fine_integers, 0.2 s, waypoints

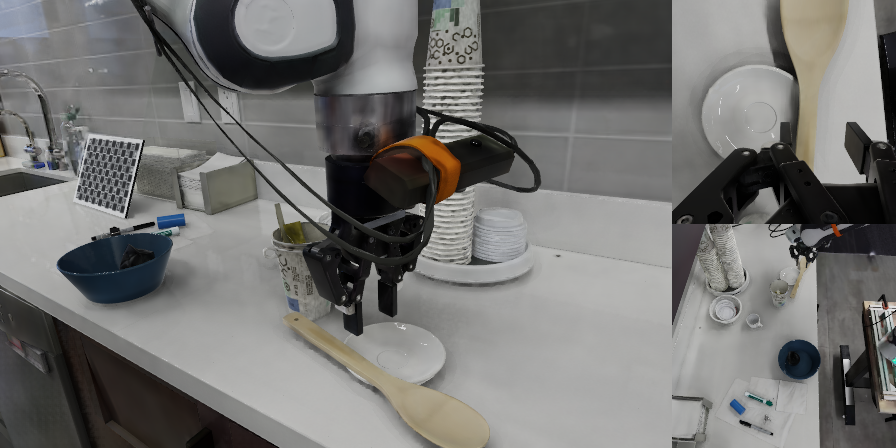R 471 -351 101, 0 0 -100, -97 23 0, 45. Camera 133 -573 341, 75 58 -33, 59 -80 -6
47148,-35095,10051,-19507,24579,0,4454

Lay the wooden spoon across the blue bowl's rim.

47407,-34836,7952,-19327,24720,15,4443
